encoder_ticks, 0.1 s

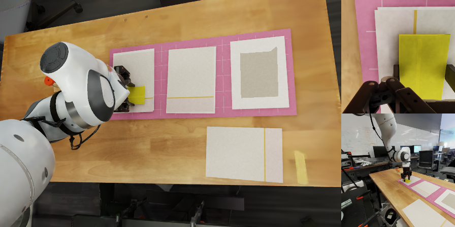R joints 7 37 5 -113 -8 150 107, 596 133 17, 1 -1 -100, 100 3 1, 59. Camera 425 -196 706, 15 26 -95, 2 -96 -26
2130,2469,2107,765,1951,3753,3265,59

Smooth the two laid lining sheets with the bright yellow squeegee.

2137,2443,2101,713,1954,3783,3265,19
